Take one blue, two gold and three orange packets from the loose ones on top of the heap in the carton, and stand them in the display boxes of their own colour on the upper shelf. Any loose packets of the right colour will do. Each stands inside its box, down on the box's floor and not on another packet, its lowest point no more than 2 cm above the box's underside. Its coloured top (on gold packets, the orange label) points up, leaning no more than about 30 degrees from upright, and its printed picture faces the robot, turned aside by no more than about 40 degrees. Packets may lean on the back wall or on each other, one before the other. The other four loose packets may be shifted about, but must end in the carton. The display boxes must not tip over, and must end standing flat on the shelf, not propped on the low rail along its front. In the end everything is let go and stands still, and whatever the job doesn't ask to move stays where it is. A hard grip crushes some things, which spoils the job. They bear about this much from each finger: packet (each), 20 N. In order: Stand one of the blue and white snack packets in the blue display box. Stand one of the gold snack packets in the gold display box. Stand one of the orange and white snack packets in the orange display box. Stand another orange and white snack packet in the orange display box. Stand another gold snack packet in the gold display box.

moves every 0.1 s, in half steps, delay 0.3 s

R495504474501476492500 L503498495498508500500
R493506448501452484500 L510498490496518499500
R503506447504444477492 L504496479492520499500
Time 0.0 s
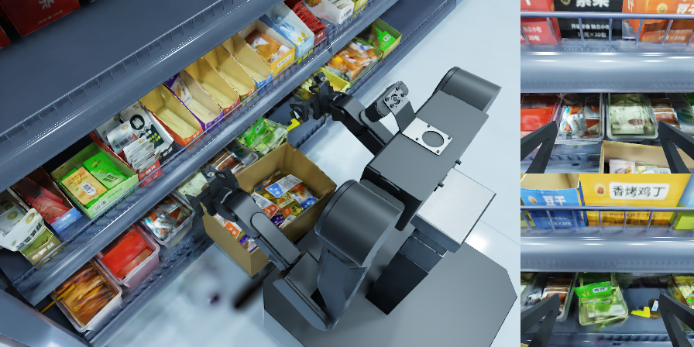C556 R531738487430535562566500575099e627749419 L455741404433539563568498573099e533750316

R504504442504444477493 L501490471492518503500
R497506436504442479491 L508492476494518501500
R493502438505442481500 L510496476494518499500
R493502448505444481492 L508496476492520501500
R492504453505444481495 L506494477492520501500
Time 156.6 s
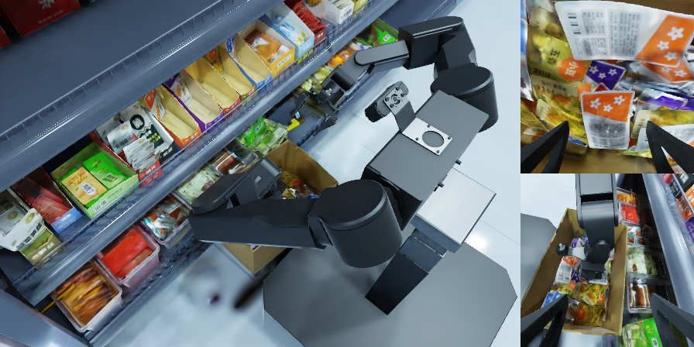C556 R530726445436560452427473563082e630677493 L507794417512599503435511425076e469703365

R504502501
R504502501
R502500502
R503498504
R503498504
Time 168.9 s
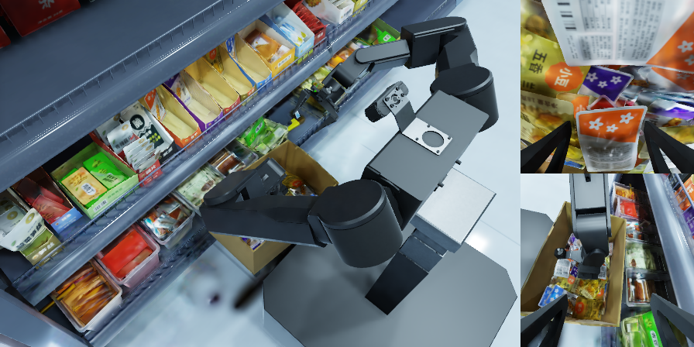C556 R531726447435560453428472564082e632677493 L508802418509600496435503424071e475707372

L505500503502500498495
L505498503502500498495
L507498503502500498495
L507498505502500498495
L507498505502502498495
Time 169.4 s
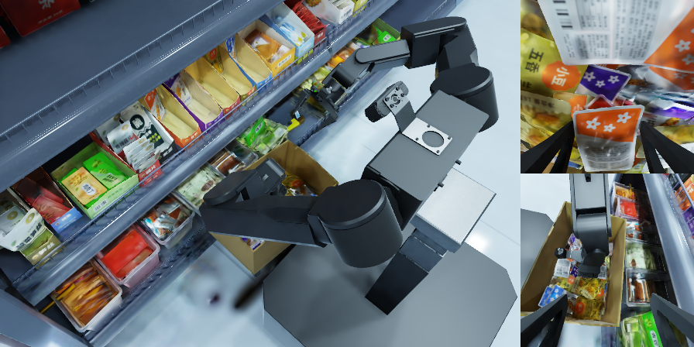C556 R531726447435560453428472564082e632677493 L507802418508600496435502424063e475707372

L509498505502502498495
L509498505502502498495
L509498505502502498495
L509498506502502498507
L509498506
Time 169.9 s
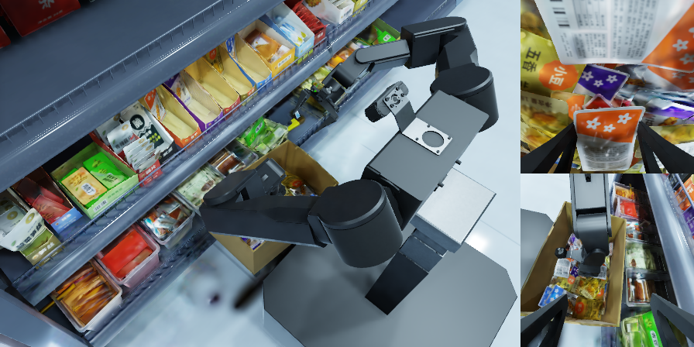C556 R531726447435560453428472564082e632677493 L507802418508600495435501424058e475707372

L509498506
L509498506
L509498506
L509498506
L509498506
L509498506
L509498506
L511484504
L511468504
L511440502
L514418498503502495500
L513396502505502493500
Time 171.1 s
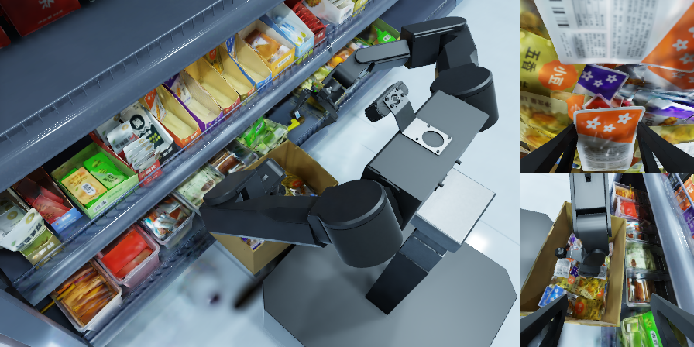C556 R531726447435560453428472564082e632677493 L507802418507600495435501424057e474707372

L496386503
R477502463499500518500 L491380506509494492500
R454502425496500537500 L494380503512490486500
R450504381492492544500 L485388495518480474500e449462420
R449496361492488546500 L479392494523470468500e449470395
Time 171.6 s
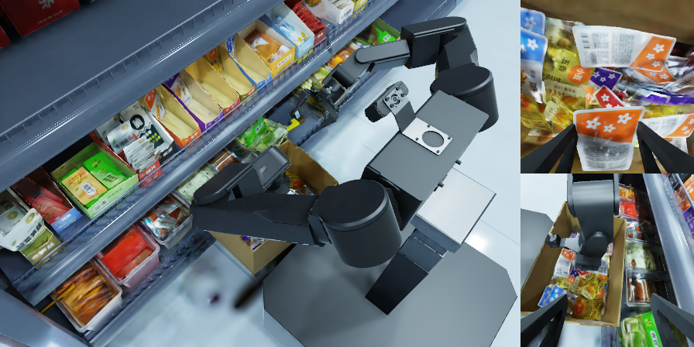C556 R530727449433559455430470565082e631679492 L510784417509599495435502424057e469700368

R449492375492492546500 L464402492525464467500
R448494381492494546500 L470416489524464463500
R448498381490494544500e443624441 L482430481521464460500
R447502385490494544500e442624427 L482436479521464460500
R466504433490498524500 L475432484524464461500
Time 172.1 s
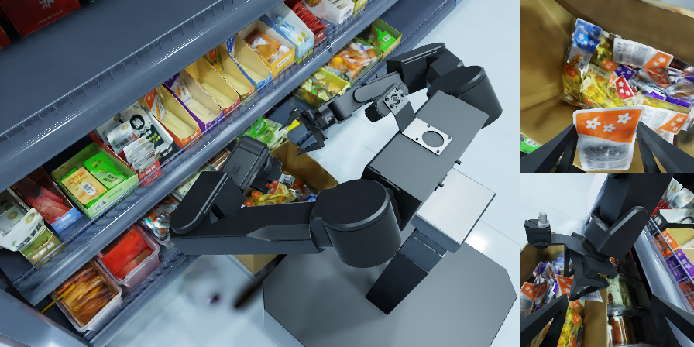C556 R516728428415530456447445565082e623698487 L507760416533593514458528414057e460695349

R481510483 L473432483522462462500e507502389
R494506511 L472432481522462464500e512500394
R494504511 L470434477520464466500
R494502511 L476434478522464462500
R494502511 L476436480522464464500
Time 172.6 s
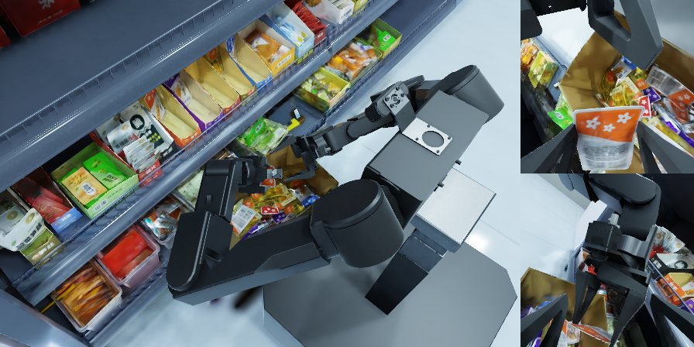C556 R510727409413506451458437566082e614717477 L504745414556570545502552415057e461700322

R495500509 L484460480511480480500
R497500505 L493484485
R496496503 L501486496
R496498503 L502484498
L502484498
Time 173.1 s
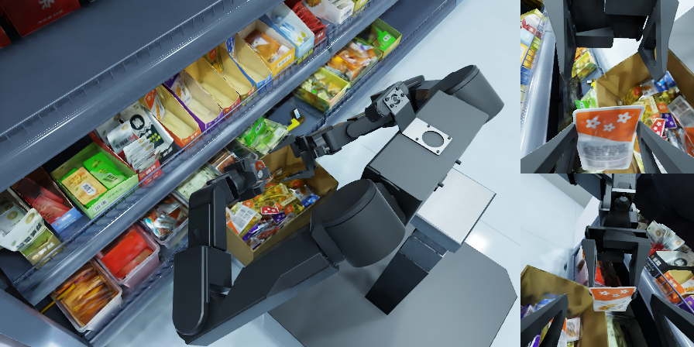C556 R509728410413507452459437566082e614717477 L499734410557546568539557428057e466701304

L502484498
L500488500
L496492499
L496494499
L496496499
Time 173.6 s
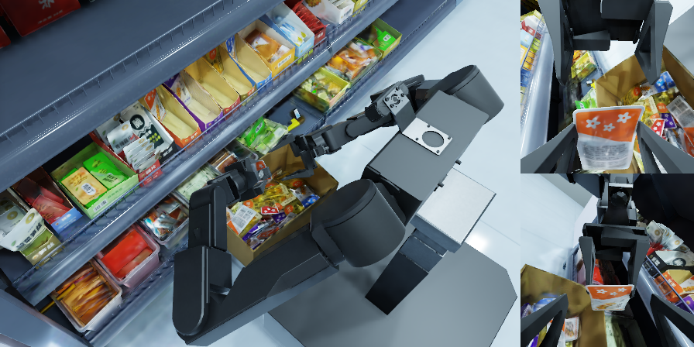C556 R509728410413507452459437566082e614717477 L500733410558546567538558428057e466701304

hold
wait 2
R488498492502498500500
R479496487
R475494484502496500500
R480496481
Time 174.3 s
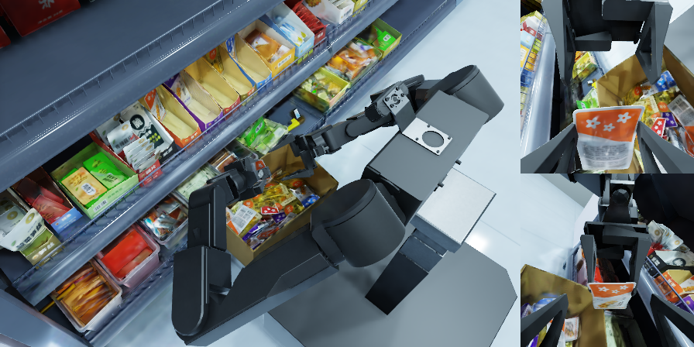C556 R509728410413507452459437566082e614717477 L499732410557546568538558428057e465701304

R483500487
R487502486
R487502482
R485500482
R485502482
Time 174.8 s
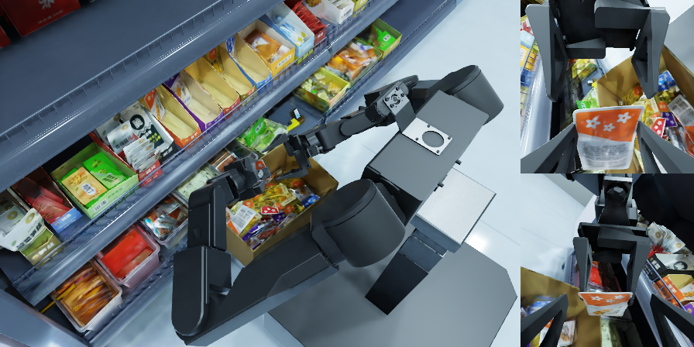C556 R504727409413507451458436564082e609717477 L499732410557546568538558428057e465701304

R491502485
R496504489
R500504490
R500502490
R500502488
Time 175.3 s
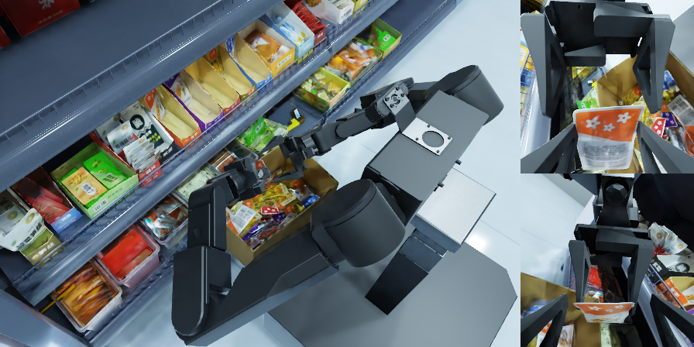C556 R502727408413507451459436565082e606718476 L499732410557547568538558428057e465701304

R500500488
R501500492
hold
hold
hold
R500500498502500500495
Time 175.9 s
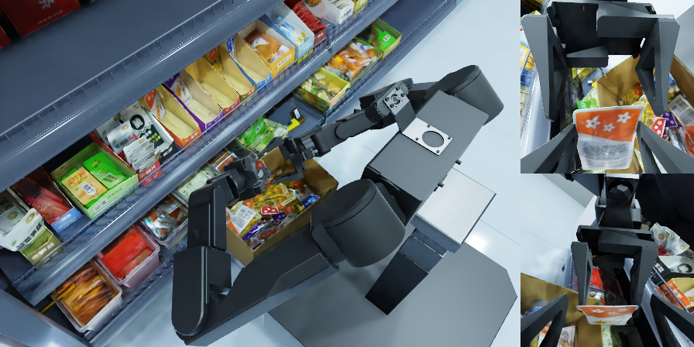C556 R501727407413507451458436565082e606719476 L499732410557547568538558428057e465701304

R500500498502500500495
R502498498500500500495
R502498498500500500495
R502498498500500500495
R502498498500500500495
R500498498500500500495
R500500500500500500495
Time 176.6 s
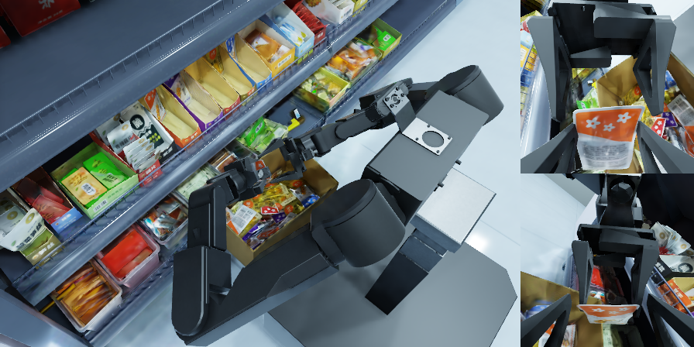C556 R501727407413508451458436564074e606718476 L499732410557547568538558428057e465701304

R500500500500500500495
R500500500500500500495
R500500500500500500495
R500500500500500500495
R500500500500500500495
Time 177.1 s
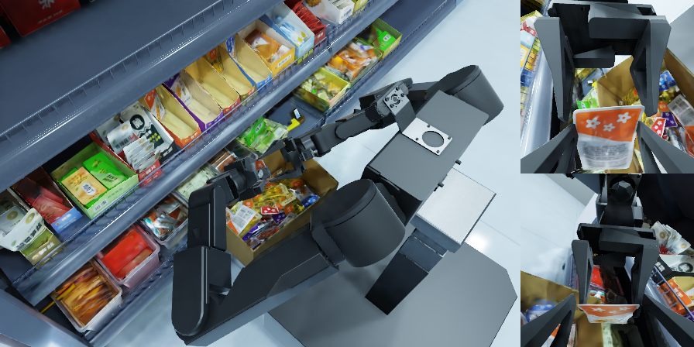C556 R501728407413508451458436564065e606718476 L499732410557547568538558428057e465701304

R500500500500500500495
R500500500500500500495
R500500500500500500495
hold
R500500500500500500507
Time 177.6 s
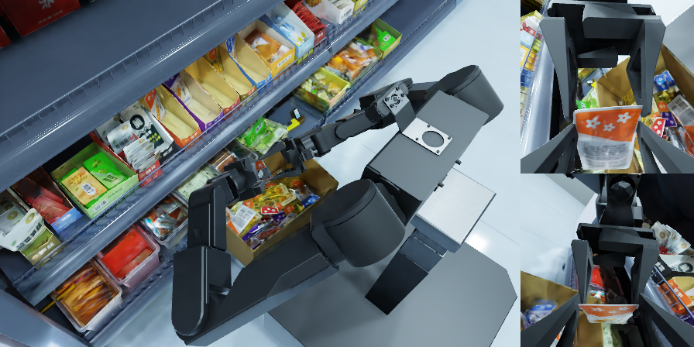C556 R501728407413508451458436564057e606718476 L499732410557547567538558428057e465701304

hold
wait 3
L500500500500500500524
L500500500500500500524
L500500500500500500515
hold
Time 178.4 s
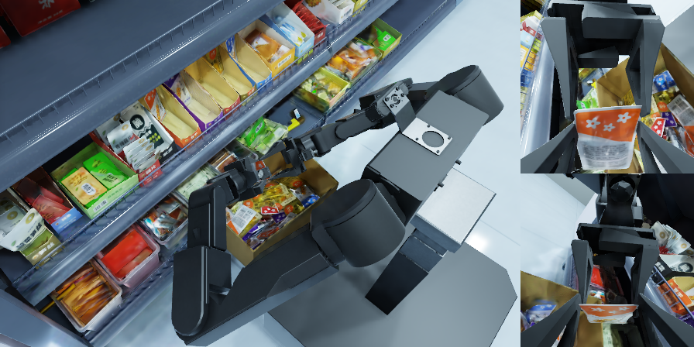C556 R501728407413508451458436564056e606718476 L499732410557547568538558428064e465701304

hold
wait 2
L477482474
L454462447
R499460514491512497500 L455472455
R499418529483522495500 L481488485
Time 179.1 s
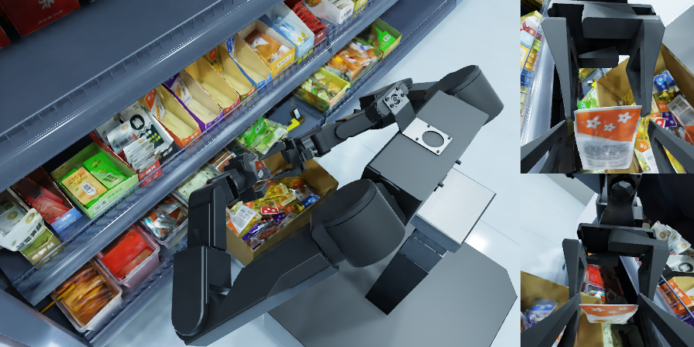C556 R501728407413508451458436564056e606718476 L499732409558546567538558428079e465700303

R503378530480524500500 L513498506
R505374530482526499500 L516500507
R489378528480528500500 L519514507509526506500
R475378521478528500500 L523528506519548517500
R450388503476528500500e408528462 L522534510519552517500
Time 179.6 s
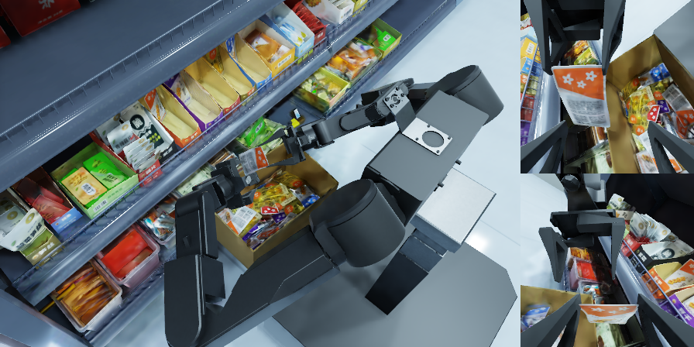C556 R500716413407512466465446577056e605719476 L491727402555548568538558428079e465693297

R433400498476528500500e385530447 L511542506516550520500
R415426491476528500500 L507542505513550518500
R402442495482528499500 L507544507514550520500
R392470507482528491500 L508546509516550520496
R391474513484528491500 L507546507516550520500
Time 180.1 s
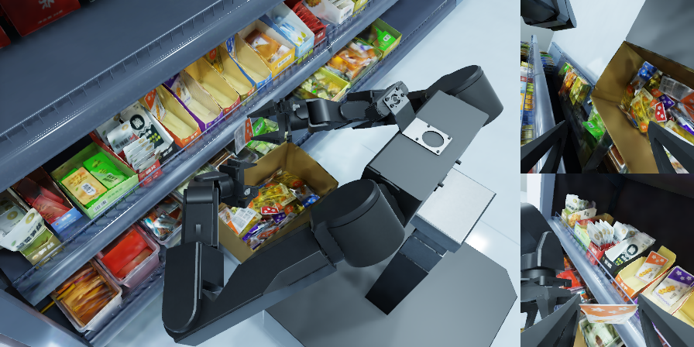C556 R490693417401513490486465593056e588722469 L496733403573549549496574433079e462694304

R404484531489520494500 L505548505514548520500
R414496544493512497500 L505546505514548520500
R427512568497508496500 L505546507514548520500
R432516573499506496500 L505546507516550522500
R458510552501506496500 L503546508516550522500e489484565
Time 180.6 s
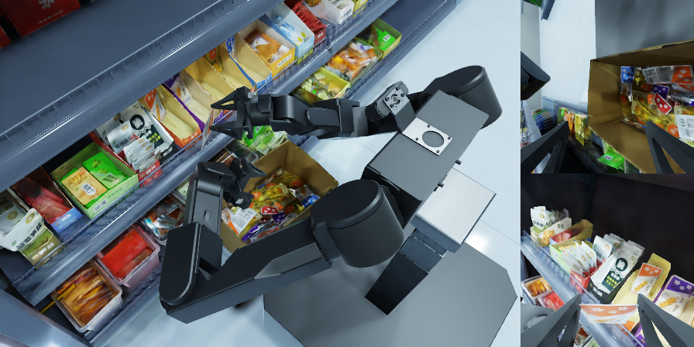C556 R467683417401516506502478597056e562720456 L498741403578559521452578459076e459694317

R484508533501506496500 L503546508514548522500e488476567
R498504513 L497546505513550526495
R500502510 L505544505514550522495
R498502511 L509548505516550522495
R498502511 L507548505516550522500e496476570
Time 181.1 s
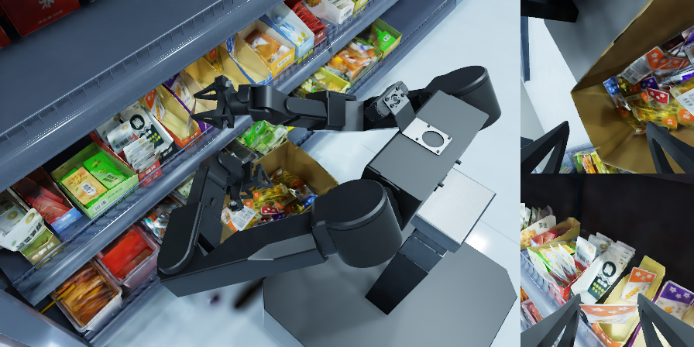C556 R457685426402517508505478597056e560716458 L500750403568573496427568502075e457692330

R499502508e500488514 L509556505514550522500e497472576
R499502506e500486514 L502564502513554528500
R501502506 L520582498513544518500
R500506502 L530600488511538514500
R500506502 L535612478501522508500e529552536
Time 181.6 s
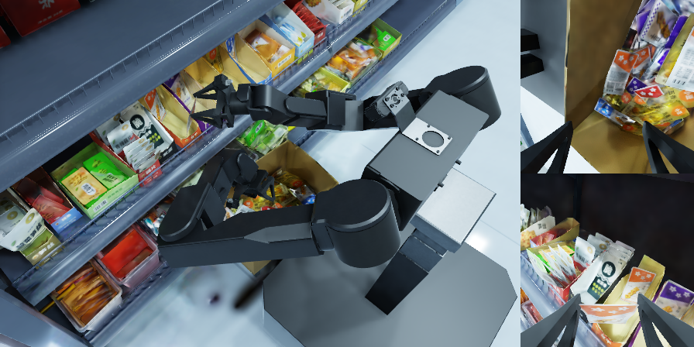C556 R456684426402517509505479598056e559715458 L502761404545588483427547549069e457690344

R500506500 L540612475496508501500e532556529
R500506502 L530612476
L532614474494498499500
L520576478492498501500
L510534486494498501500
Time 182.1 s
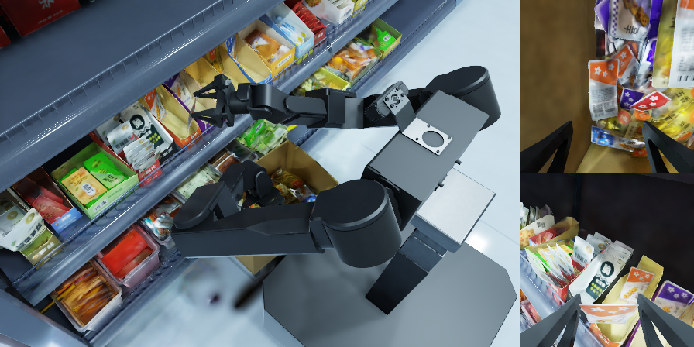C556 R456685427402517509505478597056e559714460 L508783403532593483437534570069e462698353

L499510496
L498508498
L498508498
L497508496
L498508498
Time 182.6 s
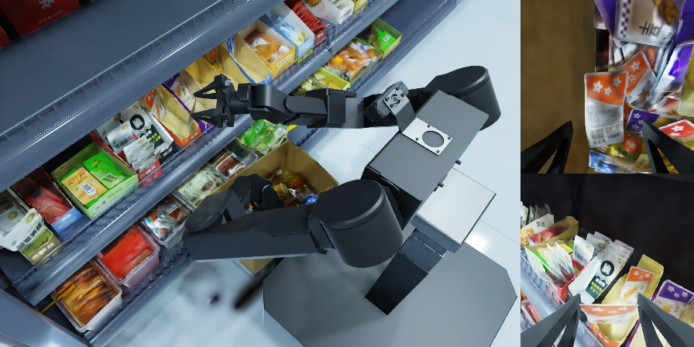C556 R456685427402518509505478597056e560714460 L512794400532593481437536569069e466705355

L498504500
hold
hold
hold
Re497478519
Re494454536
